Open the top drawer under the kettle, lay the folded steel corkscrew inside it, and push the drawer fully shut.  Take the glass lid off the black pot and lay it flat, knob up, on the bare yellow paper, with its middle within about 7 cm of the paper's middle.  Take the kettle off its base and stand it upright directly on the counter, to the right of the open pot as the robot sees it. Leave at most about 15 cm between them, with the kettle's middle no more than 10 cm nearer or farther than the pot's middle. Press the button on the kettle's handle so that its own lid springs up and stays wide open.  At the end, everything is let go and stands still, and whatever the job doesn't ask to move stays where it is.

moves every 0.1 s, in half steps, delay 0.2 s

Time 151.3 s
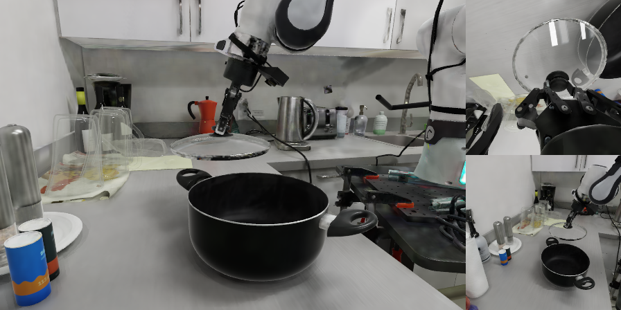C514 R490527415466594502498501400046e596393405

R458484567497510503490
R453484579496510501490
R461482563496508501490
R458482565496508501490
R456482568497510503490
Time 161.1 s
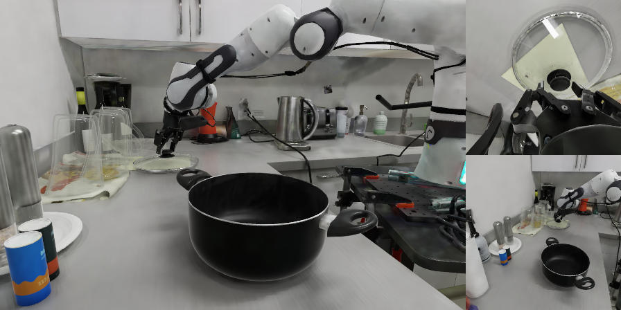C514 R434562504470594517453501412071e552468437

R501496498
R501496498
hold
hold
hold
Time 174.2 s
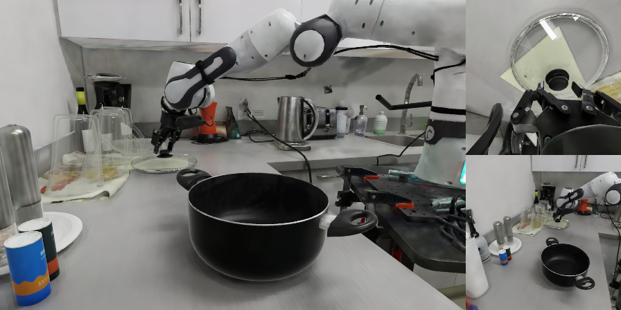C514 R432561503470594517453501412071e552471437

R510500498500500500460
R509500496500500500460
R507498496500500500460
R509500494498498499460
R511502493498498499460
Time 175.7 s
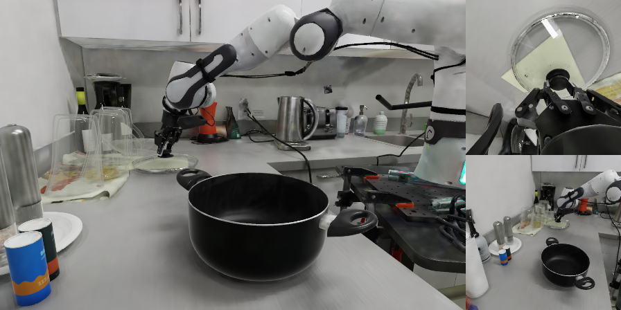C514 R433561503469594516454500411046e552468437

R522502487
R523502486
R518502490
R513502493
R507502496
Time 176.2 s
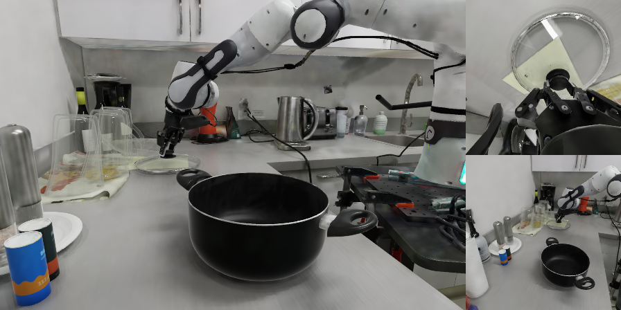C514 R436561501469594516454501411046e552462436

hold
R500496500
R498490500
R497486503
R497480503
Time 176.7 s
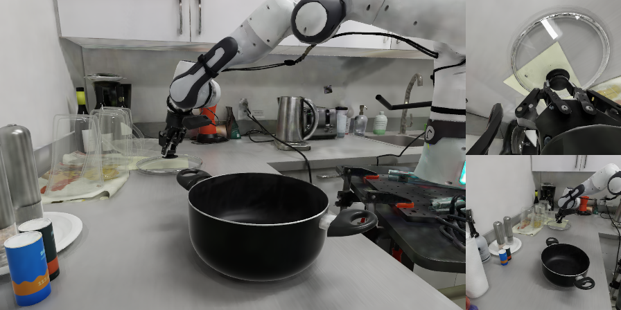C514 R437561500470594516454500411046e552459435

R495480503
R493482504
R486482510
R480484513
R475484516
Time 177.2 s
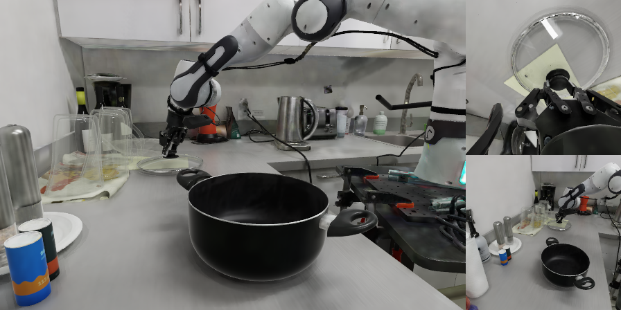C514 R438561499471594515454500411046e552458435

R472484521
R467486524
R462486530
R462488530503502503490
R464490529505502505490
R467490526505502505490
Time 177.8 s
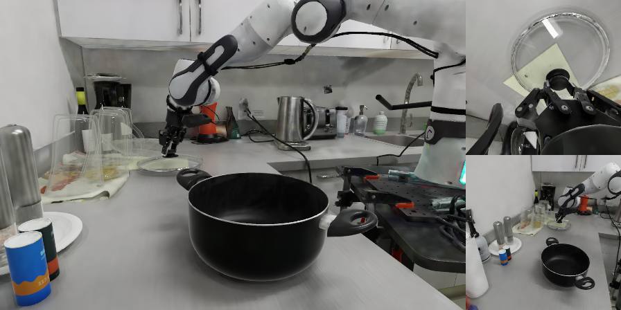C514 R438560500472595514454499411046e552459435

R471490523505502505490
R472488521505502505490
R474488522505502503490
R476488520505502503490
R475486516505502505490
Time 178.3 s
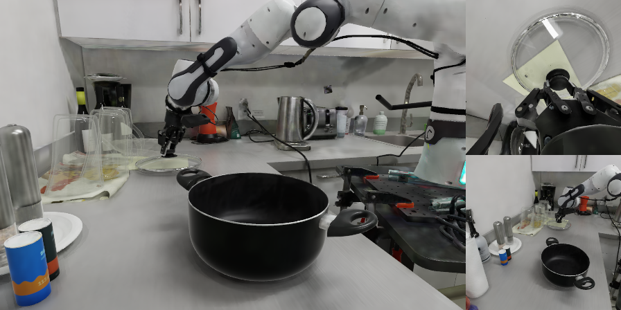C514 R437560501471595514454499411046e552461436

R474484512503502505490
R475484508503500505490
R479482505503498505490
R480484503503498505490
R482484500503498505490
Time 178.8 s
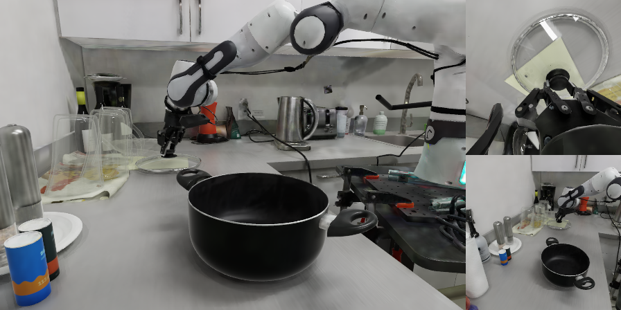C514 R436561503472595515453500412046e552465437

R483484498
R485484497
R487484497
R487484497
R489484496
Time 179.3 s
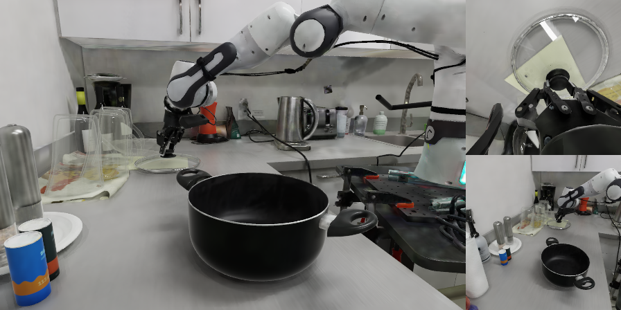C514 R435561503472595516453500412046e552466437

R491484498
R494484501
R497486503
R499486504
R501488504
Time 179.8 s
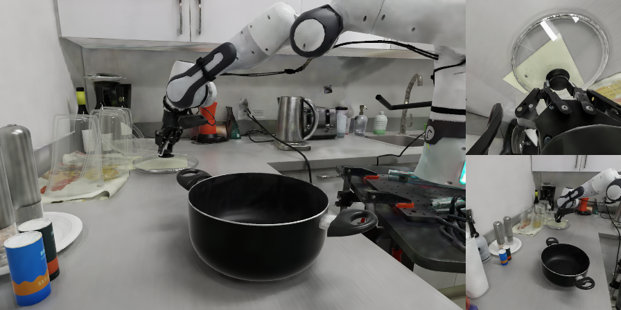C514 R433561502470594516453500412046e552466437

R501488504
R503490503
R505492503
R505494503
R507498503
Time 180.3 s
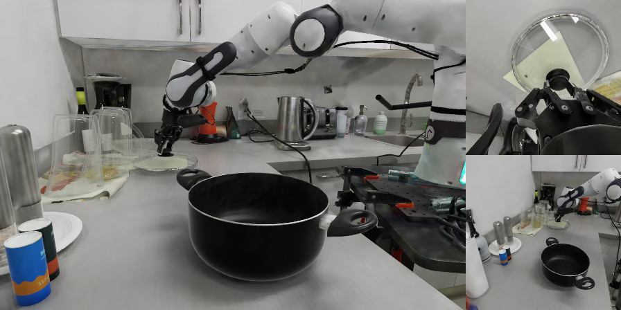C514 R433559503469594516453500412046e552466437

R506500501
R508502498
R505502497
R505502497
R505502497
R505502497
R503500497
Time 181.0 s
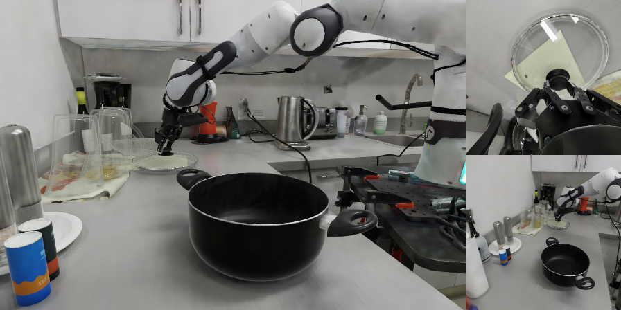C514 R433559503469594517453500412046e552466437

hold
hold
hold
hold
hold
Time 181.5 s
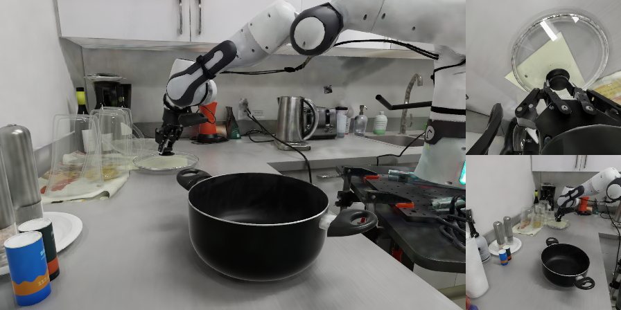C514 R434559503470594516453500412046e552465437

hold
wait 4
R497500513
R493500524
R491500525
R485500530
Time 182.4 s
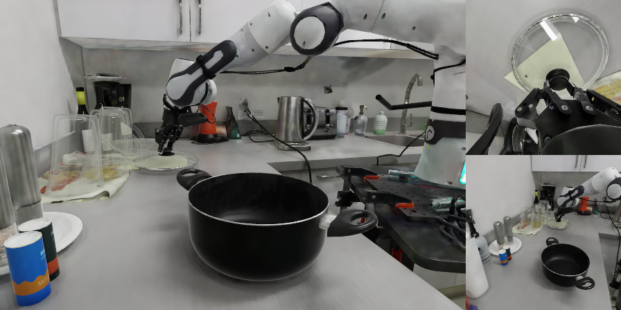C514 R434559503470594516453500412046e552465437

R481504531
R479510532
R478514528
R478514522
R481514515501500506490
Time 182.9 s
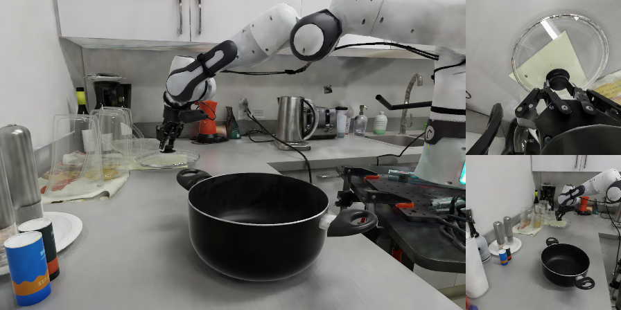C514 R434557506472595515453501411046e553469439

R481512508501502506490
R485510506501502506490
R487512505501502506490
R485512506502500508490
R480504503502500508490
